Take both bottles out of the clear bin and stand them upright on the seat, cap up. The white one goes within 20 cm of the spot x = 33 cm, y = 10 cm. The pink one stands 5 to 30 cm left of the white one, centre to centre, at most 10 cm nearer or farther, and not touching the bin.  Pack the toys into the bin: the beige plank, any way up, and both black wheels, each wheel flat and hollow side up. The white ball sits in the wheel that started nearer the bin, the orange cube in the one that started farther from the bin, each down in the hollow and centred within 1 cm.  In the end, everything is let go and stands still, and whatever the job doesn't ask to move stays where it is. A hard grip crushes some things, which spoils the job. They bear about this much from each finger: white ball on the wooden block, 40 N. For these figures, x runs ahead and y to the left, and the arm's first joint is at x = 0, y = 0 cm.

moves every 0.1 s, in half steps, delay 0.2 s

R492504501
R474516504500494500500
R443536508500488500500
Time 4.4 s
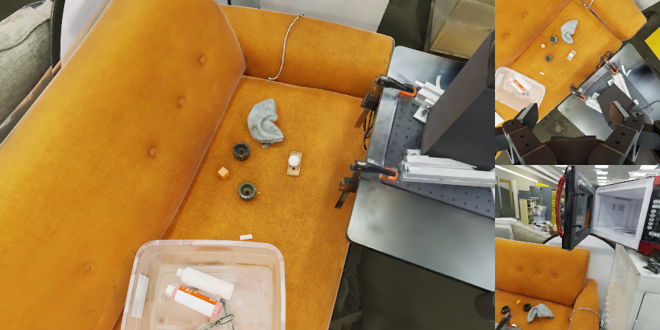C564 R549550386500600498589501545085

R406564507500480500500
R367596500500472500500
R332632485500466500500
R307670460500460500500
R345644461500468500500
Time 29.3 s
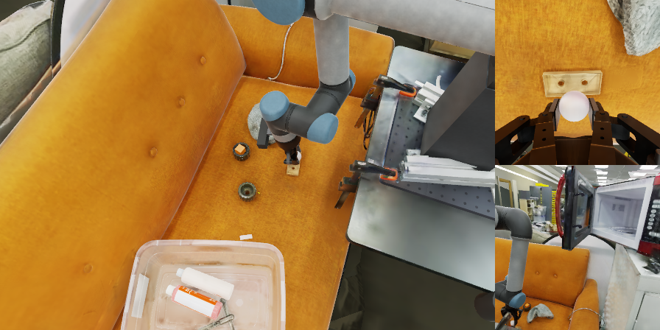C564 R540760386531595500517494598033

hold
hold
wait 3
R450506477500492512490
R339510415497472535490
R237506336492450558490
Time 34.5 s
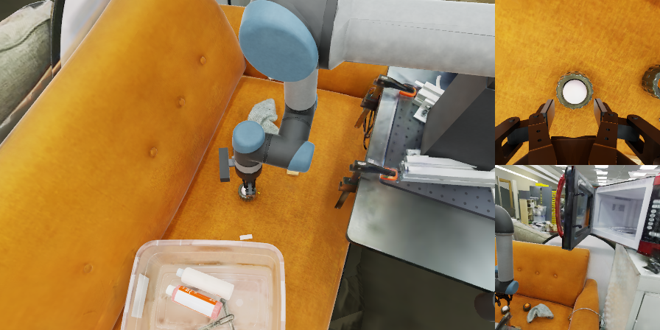C564 R502757360501600500493500600047

R494492501
R494494501
R494494501
R496496501
R496498501
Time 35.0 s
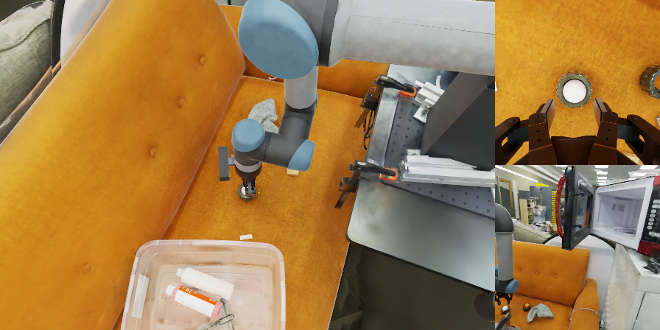C564 R502755360501600500493500600047

hold
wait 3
R522510513499504492500
R575530546499516476500
R646550581495532452500
R712562600493544432500
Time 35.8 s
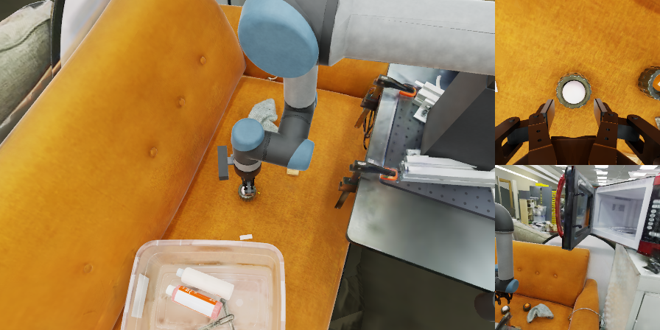C564 R504756362504600500495500600047

R689552583492538441500
R701544569490540439500
R672530547491532449500
R629520529493524463500
R587514514494514475500
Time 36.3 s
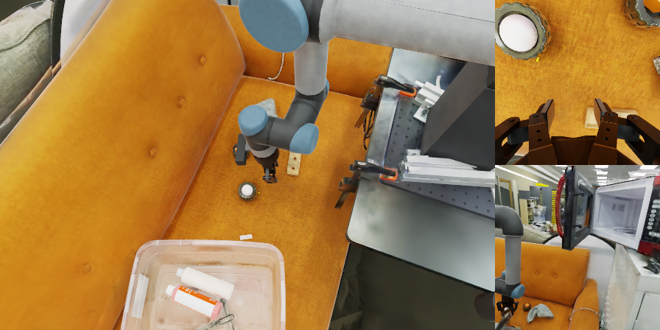C564 R530763374532595493515502599047

R553508505496508486500
R532506500497504492500
R522504497
R516504496
R514504496
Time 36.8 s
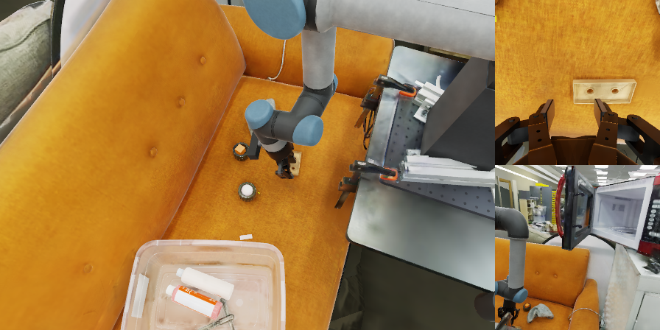C564 R537764376539592490520503598047

R508504497
R504502497
hold
hold
hold
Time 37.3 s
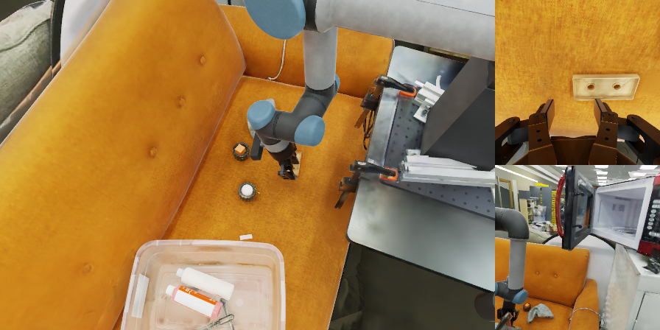C564 R539764376540591489520503598047

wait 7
R498502502502500500469
R500506500502498498469
R500510500504498497469
R502514500
R504516497503498495480
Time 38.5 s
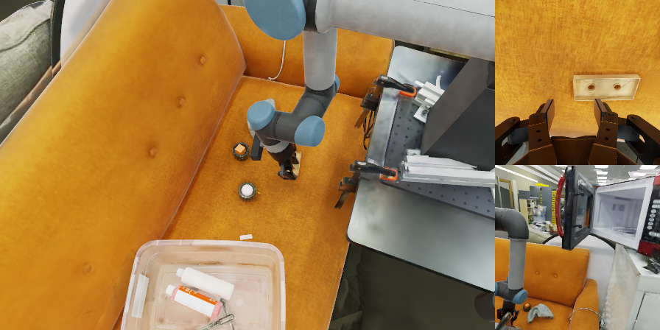C564 R539765376540591490520502598029

R506516497503498495495
R508522497
R508528497
R508528499
R506526499
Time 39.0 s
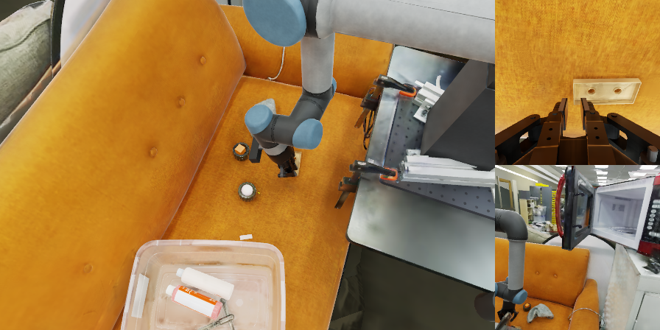C564 R539767376541591492519501598017

R506520499
R506516499
R506510497502500498483
R506508497502500498483
R506506497502500498483
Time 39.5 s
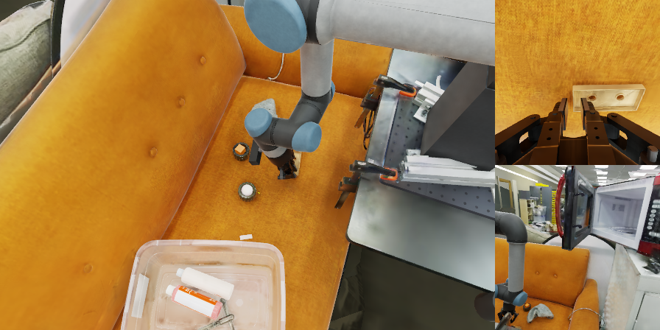C564 R539770376541591492518500598017

R506504499
R506504499500500498493
R506502499
R506502499
R506502499
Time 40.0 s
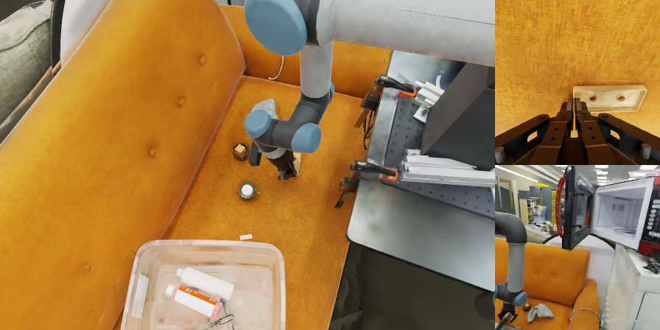C564 R539770376542591493518499598002

R506492499
R506484499
R506474499
R504466499
R500460502
R498458502
R496456503
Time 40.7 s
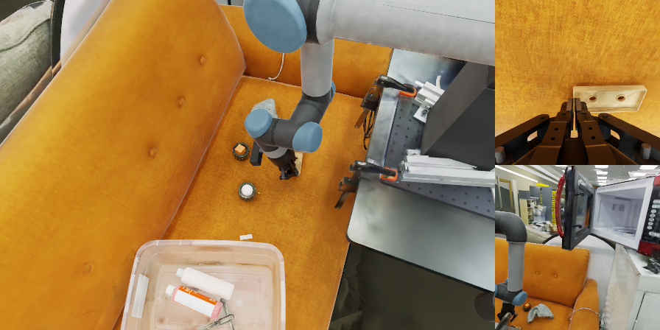C564 R540767375543590492518500598002

R496456503
R496466503
R494474503
R494484503
R495490505
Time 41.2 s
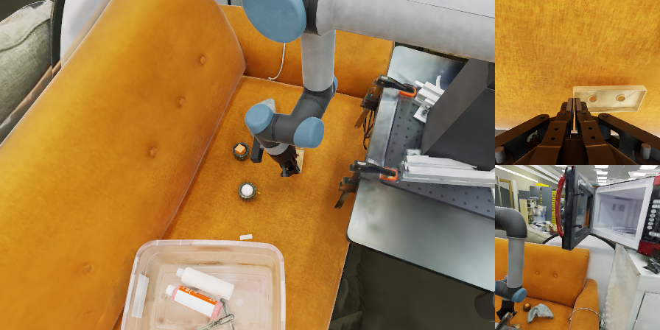C564 R540762375543590492518500598002

R494492503
R496494503
R496494503
R496496503
hold
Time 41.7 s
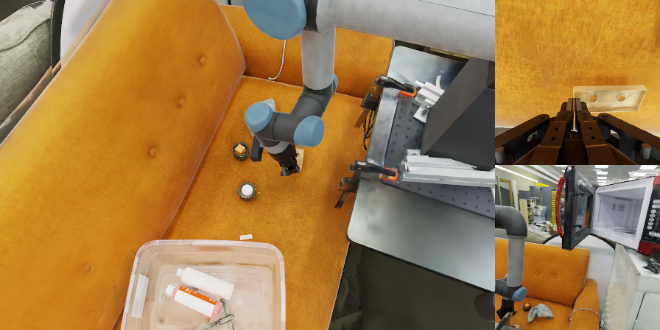C564 R540761375542590492518500598002

hold
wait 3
R491498491
R459488469500502502498
R416472431498506502498
R366450379498510500498
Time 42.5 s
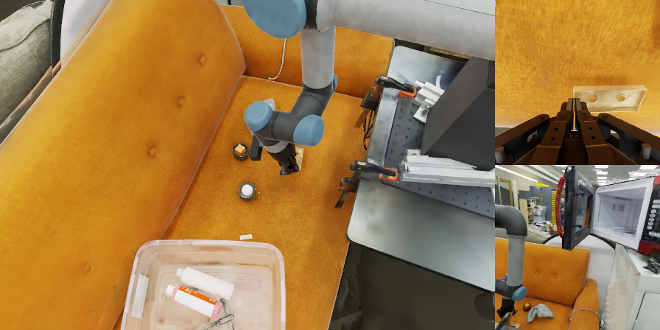C564 R539761375542590492518500598002

R328422320496514499498
R355432342498512498498
R347408295497514496498
R389428340497510496498
R382402290497512494498
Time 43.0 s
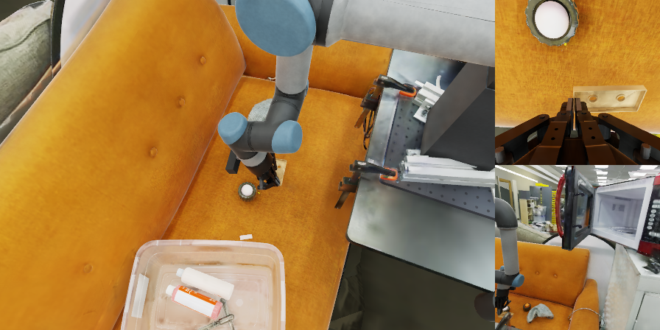C564 R519752355542590489524501597002

R415422334497510494498
R411394282499512492498
R436416329499510494498
R438390284499510490498
R451376262500512488498
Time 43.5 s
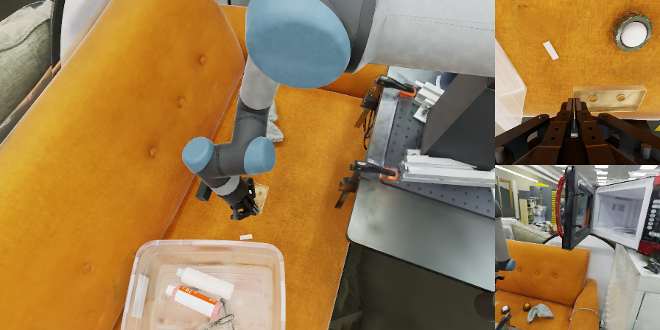C564 R504739328544589485530501595002

R465398305501508490498
R476398310501508490498
R487418348501506492498
R493442392501504494498
R496462430
